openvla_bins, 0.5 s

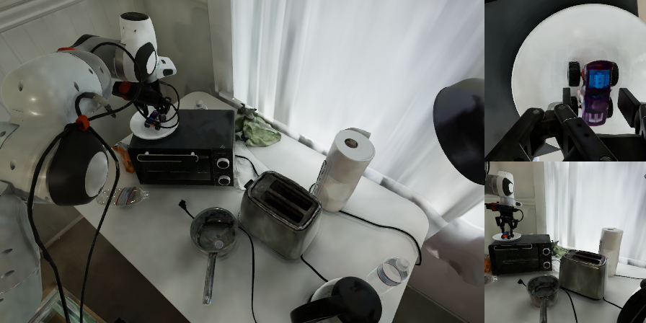R -309 -160 968, -11 60 80, -96 -27 8, 52. Camera 913, 0 -62 -79

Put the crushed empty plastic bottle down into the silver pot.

129 113 92 128 133 137 150
